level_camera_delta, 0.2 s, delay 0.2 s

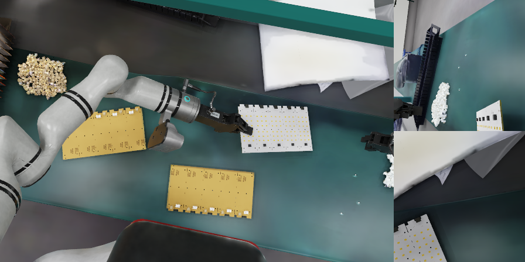R 371 734 91, -21 98 7, 92 22 -32, 0. L 113 761 130, 88 41 -24, -43 90 -2, 2. Camera 849, 0 99 17, 100 0 0

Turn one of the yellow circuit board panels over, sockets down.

R500500500 L502506497499507499498
